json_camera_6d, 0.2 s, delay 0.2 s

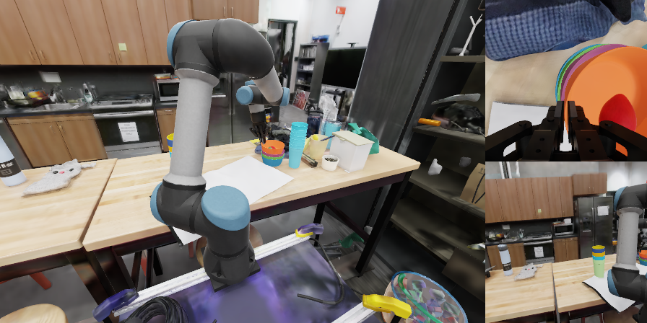R 107 -110 1053, 20 92 34, 80 4 -60, 4. Camera 520, 0 -88 -48
{"arm": {"position": [0.107, -0.110, 1.053], "rotation": [0.562, -0.395, 0.727, 0.801, 0.043, -0.597], "gripper": 0.004}}

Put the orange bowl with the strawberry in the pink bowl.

{"arm": {"position": [0.109, -0.101, 1.058], "rotation": [0.561, -0.396, 0.726, 0.801, 0.041, -0.597], "gripper": 0.000}}
